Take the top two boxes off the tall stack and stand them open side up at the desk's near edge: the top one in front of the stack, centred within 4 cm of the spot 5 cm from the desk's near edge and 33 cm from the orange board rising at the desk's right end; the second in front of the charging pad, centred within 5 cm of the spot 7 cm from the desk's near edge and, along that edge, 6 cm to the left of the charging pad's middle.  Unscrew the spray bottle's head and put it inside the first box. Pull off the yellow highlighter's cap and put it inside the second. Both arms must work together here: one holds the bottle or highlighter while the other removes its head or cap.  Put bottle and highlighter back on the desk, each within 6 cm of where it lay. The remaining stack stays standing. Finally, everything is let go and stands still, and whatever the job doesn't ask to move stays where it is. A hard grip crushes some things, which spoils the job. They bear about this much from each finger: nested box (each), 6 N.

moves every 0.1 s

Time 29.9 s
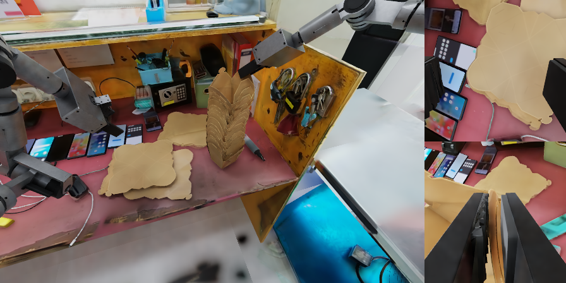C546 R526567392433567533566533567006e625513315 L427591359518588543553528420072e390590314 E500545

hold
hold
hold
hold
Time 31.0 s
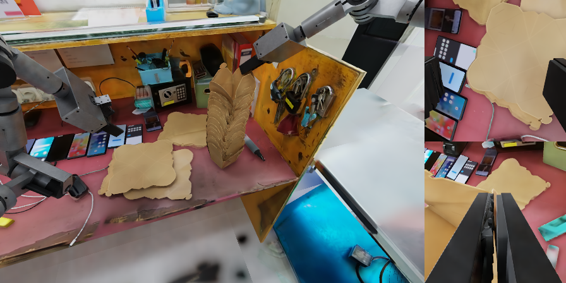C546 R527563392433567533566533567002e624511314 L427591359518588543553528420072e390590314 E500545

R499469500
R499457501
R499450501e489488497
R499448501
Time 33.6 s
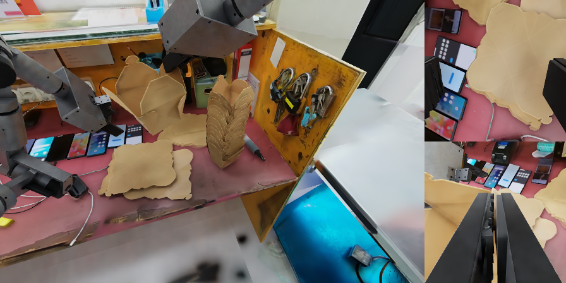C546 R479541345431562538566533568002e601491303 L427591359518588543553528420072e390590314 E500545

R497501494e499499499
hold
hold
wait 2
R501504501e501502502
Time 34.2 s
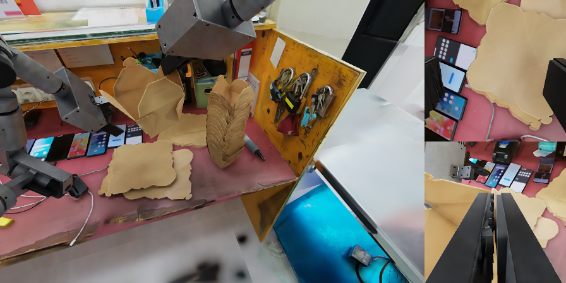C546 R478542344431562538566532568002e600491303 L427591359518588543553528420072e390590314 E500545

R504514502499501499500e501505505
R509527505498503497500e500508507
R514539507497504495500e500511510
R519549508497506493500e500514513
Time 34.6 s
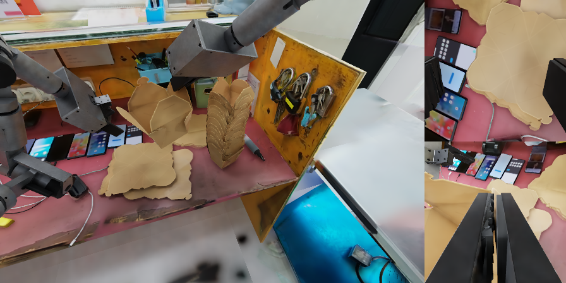C546 R483555346436566539571530563002e601494306 L427591359518588543553528420072e390590314 E500545

R523555508497507493500e500518515
R525559507497507493500e502520516
R527561506498507494500e502523517
R528561504498507495500e503525517
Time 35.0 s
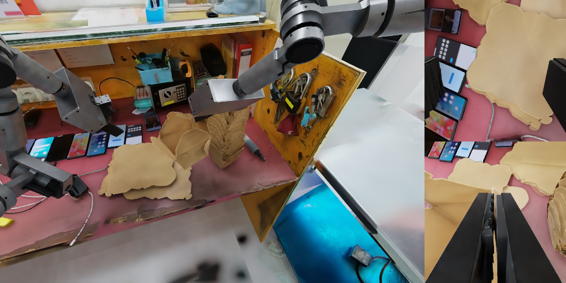C546 R494581349448574543581525554002e601503313 L427591359518588543553528420072e390590314 E500545

R528559501498507495500e503527516
R526554500500507497500e504528515
R524550497500506499500e505528514
R521545494500505501500e506528512
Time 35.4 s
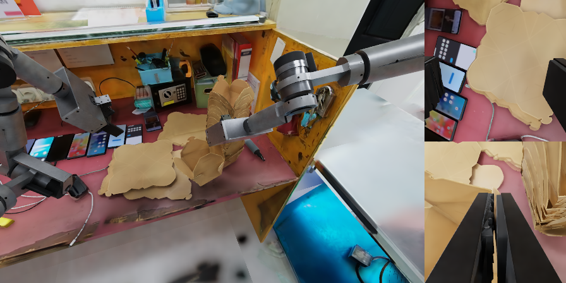C546 R505603349455575548587523545002e603515319 L427591359518588543553528420072e390590314 E500545

R517539493499505502500e506527511
R514533491499504503500e506527509
R510527490500503505500e506525508
R507522490500503505500e505522506
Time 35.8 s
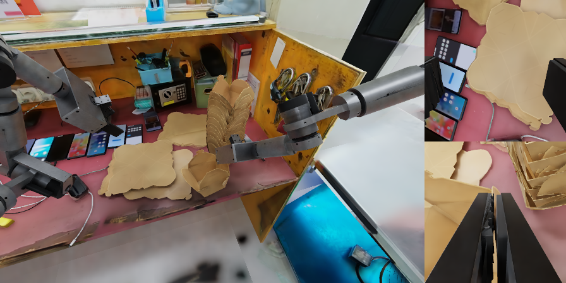C546 R511616346454572551588528539002e605526323 L427591359518588543553528420072e390590314 E500545

R505517490499503505500e505519505
R503513490499501505500e505515503
R502509493500501504500e504511502
R501505496e502507501
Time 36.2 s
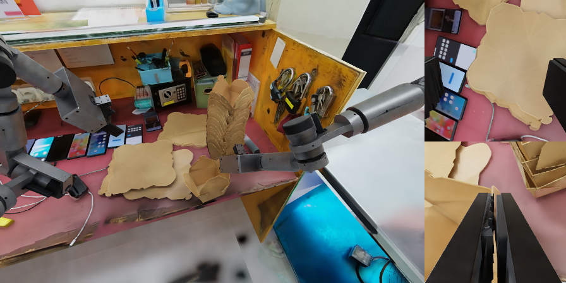C546 R512621343451570552587534536002e607532324 L427591359518588543553528420072e390590314 E500545

R500502498e501502500
hold
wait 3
R501503505498500500500
R502507510497500500500
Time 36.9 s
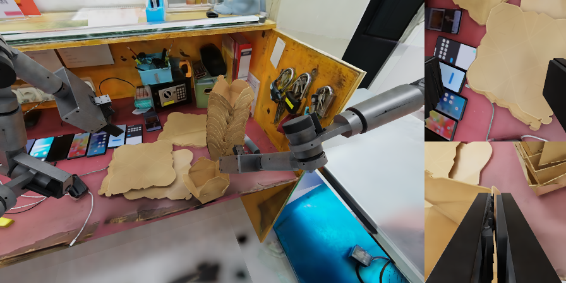C546 R512622343450570551586535536002e608532324 L427591359518588543553528420072e390590314 E500545

R503508511497500500500
R503509510
R502509506499500500500
R501509502
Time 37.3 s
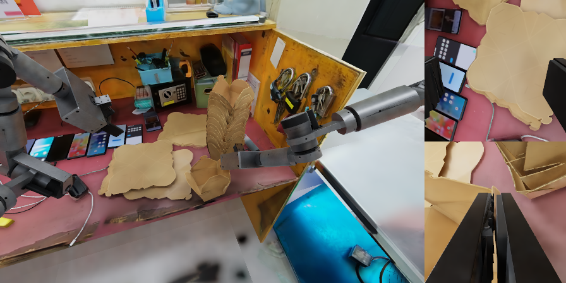C546 R513625347450572549586536535002e609533324 L427591359518588543553528420072e390590314 E500545

R501505500499500500524e497499500
R501501500499500500524e497496500
R501500501500500500505
hold
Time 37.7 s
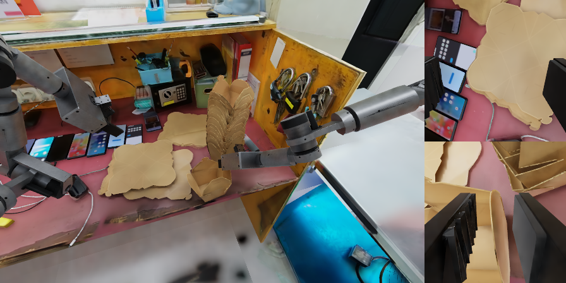C546 R513626347450572548586537535026e610532324 L427591359518588543553528420072e390590314 E500545

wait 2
R500484500
R501468500
R511467505501500500517
R521473508501500500517
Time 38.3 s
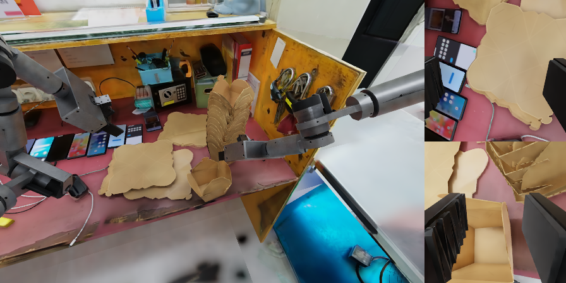C546 R516615348450572548586537535041e614524321 L427591359518588543553528420072e390590314 E500545

R526476510
R528477510
R517487507
R505496503
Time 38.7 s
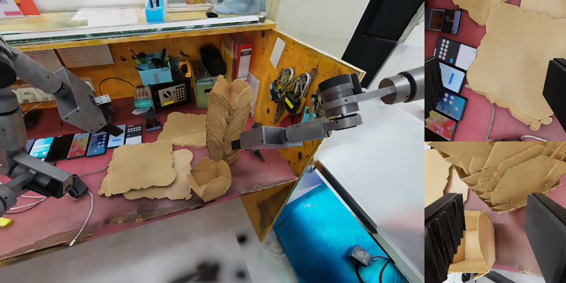C546 R525608351450572549587536534043e624518317 L427591359518588543553528420072e390590314 E500545

hold
Re497496500
Re497496500
hold
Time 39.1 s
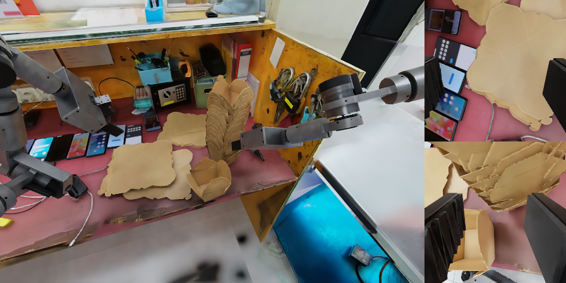C546 R525608351450572549586536535043e624518317 L427591359518588543553528420072e390590314 E500545

hold
hold
R500502501e498501501
R501506503501500499500e500507503
R503512506503499499500e502515505
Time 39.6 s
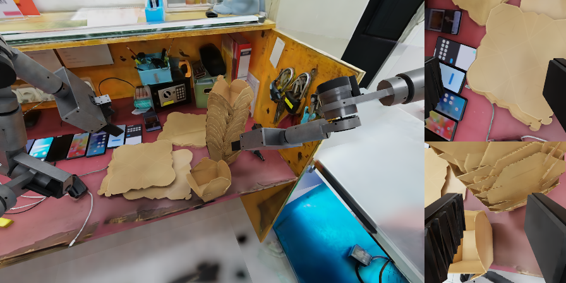C546 R525610352450571550586535536043e624520318 L427591359518588543553528420072e390590314 E500545

R505517509505498499500e504521506
R507521511506498498500e506527507
R509524513506499498500e507532506
R511525515507499498500e509535504
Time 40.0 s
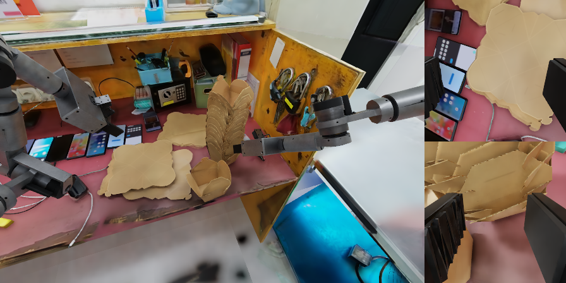C546 R528618358451567556586529541043e627532320 L427591359518588543553528420072e390590314 E500545

R514526516509500497500e511538502
R518527516510501497500e512540500
R520526516510501497500e515539496
R523524515509502497500e516537493
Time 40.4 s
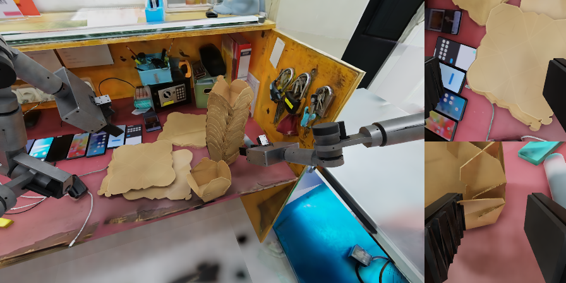C546 R536628366455559567588518544043e633549319 L427591359518588543553528420072e390590314 E500545

R525522514510502496500e516534491
R526518513510502496500e515531489
R525515510509502496500e515527488
R524513508508503496500e513523489
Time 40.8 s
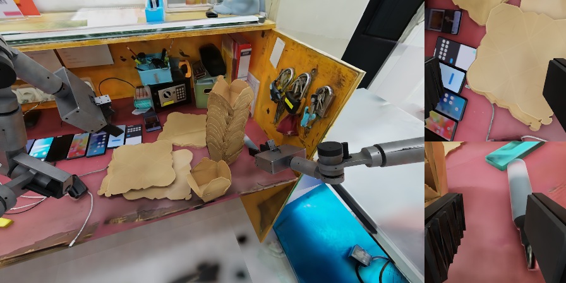C546 R547635372461551577590505543043e639561315 L427591359518588543553528420072e390590314 E500545

R520511506506502497500e510518490
R514507503504501498500e508512492
R509504501e504506496
R503502500e501502499
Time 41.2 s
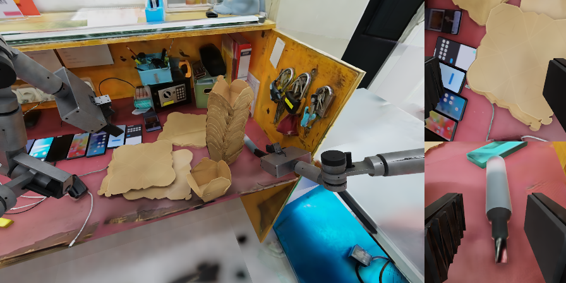C546 R553637373464548580591500541043e642566312 L427591359518588543553528420072e390590314 E500545

hold
hold
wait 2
R499505503
R498510506501499500500
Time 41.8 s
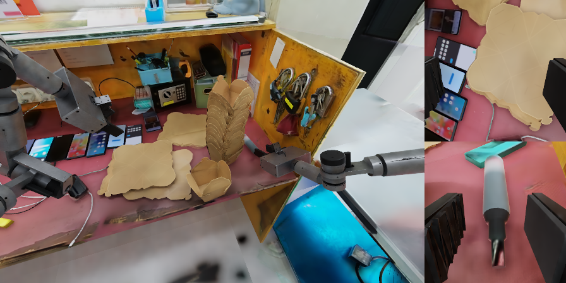C546 R553639375464547580591500541043e642566312 L427591359518588543553528420072e390590314 E500545

R499511507
R499510506500498500500
R497508508
R496507510
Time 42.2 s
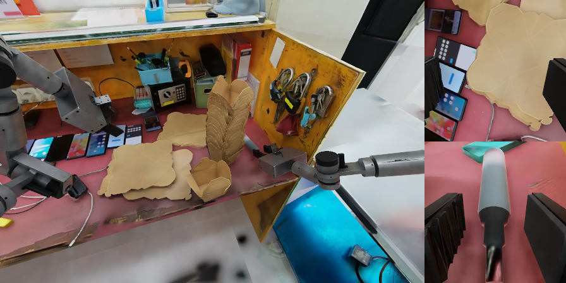C546 R552643378462547580590500543043e641569312 L427591359518588543553528420072e390590314 E500545

R495507511
R495506509e491501505
R495506509e491500505
R494505511
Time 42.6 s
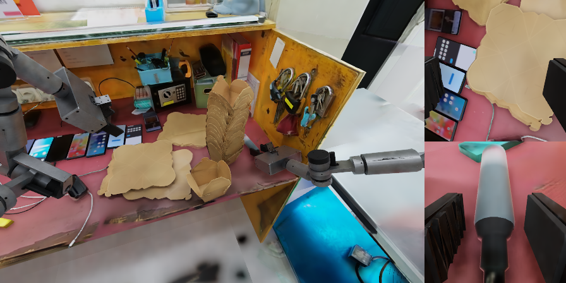C546 R550646382462547580590500543043e637570313 L427591359518588543553528420072e390590314 E500545

R495506511
R495506509
R497502505500500500478
R500500501500500500478
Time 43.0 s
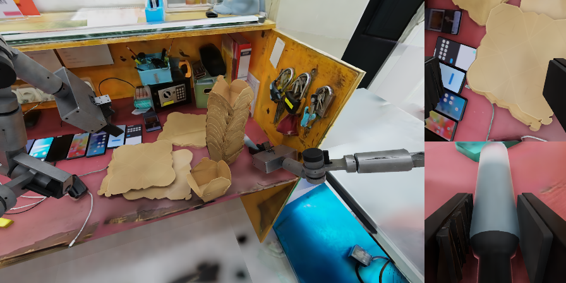C546 R548648385462547580590500543029e635571314 L427591359518588543553528420072e390590314 E500545

R500500500500500500492
R500500500500500500493
R499499500500500500493
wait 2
R498500495500504500490
R496499489500507500490
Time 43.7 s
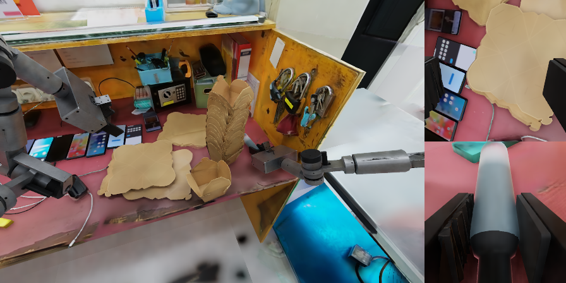C546 R548647384465547581592500539029e634573314 L427591359518588543553528420072e390590314 E500545

R494500490500505500490
R494500490500505500490
R494499488500506500504
R494500490500505501500
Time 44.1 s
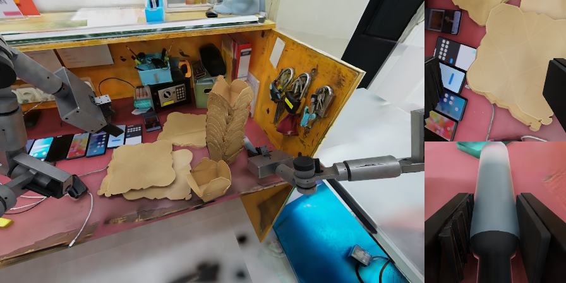C546 R546647380473547584595500531028e629576315 L427591359518588543553528420072e390590314 E500545

R497500496500502501514
R499500499499500500511
hold
hold
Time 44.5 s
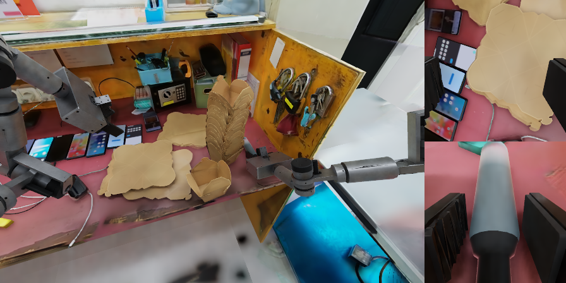C546 R546648379473547584595500530040e628577315 L427591359518588543553528420072e390590314 E500545

hold
hold
R499500503495500498500
R498501507489500496500
R497499510488500496500
